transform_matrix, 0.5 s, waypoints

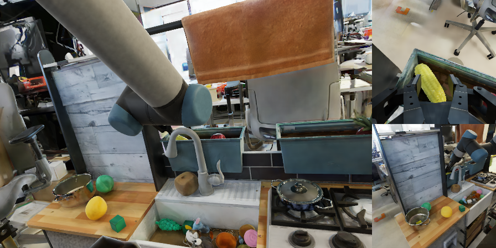R 807 30 188, 58 12 -81, 36 -93 11, 44. Camera 179 -294 428, 86 41 -30, 37 -91 -19
matrix: 0.735 0.358 0.576 0.807 0.354 -0.927 0.124 0.030 0.578 0.113 -0.808 0.188; gripper: 0.044

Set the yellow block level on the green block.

matrix: 0.733 0.358 0.579 0.791 0.355 -0.927 0.124 0.030 0.581 0.115 -0.806 0.242
